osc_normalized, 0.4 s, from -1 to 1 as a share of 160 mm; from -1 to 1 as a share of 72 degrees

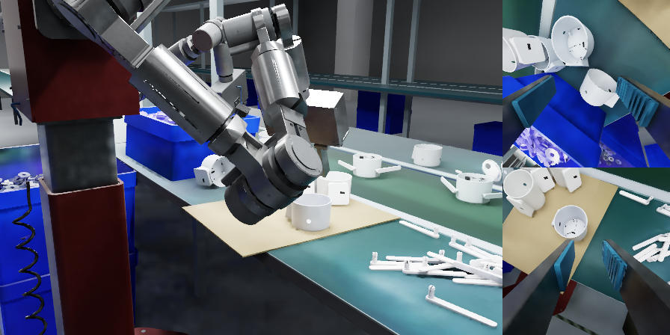R 379 -259 164, 44 24 -87, 42 -91 -4, 32. L 449 172 150, 26 23 -94, -79 -51 -35, 73. Camera -183 -924 389, 51 82 -25, 85 -53 0

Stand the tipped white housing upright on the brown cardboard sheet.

[0.000, 0.000, 0.000, 0.000, 0.000, 0.000, 0.15, -0.045, 0.010, -0.208, 0.144, -0.125, -0.066, -1.00]
